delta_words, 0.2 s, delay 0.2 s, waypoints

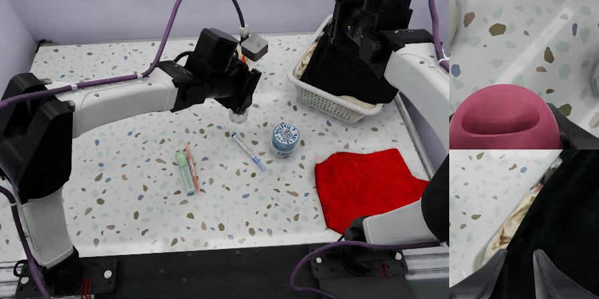R 241 453 591, -7 37 93, 100 0 7, 18. L 37 579 505, 55 60 58, 72 0 -69, 41. Camera 718, -1 85 52, 100 1 0

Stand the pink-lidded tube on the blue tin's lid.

R up 1 tipaway 1 close 1 L right 37 up 33 away 3 tipaway 4 cw 3 tipright 4 close 22
